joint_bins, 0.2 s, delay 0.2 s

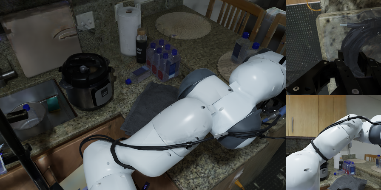R joints -26 51 18 -65 -17 122 14, 774 -211 328, 13 -7 -99, 35 94 -2, 26. Camera -139 -229 1093, 53 47 -70, 66 -75 0

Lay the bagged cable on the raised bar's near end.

128 130 128 129 128 129 128 0
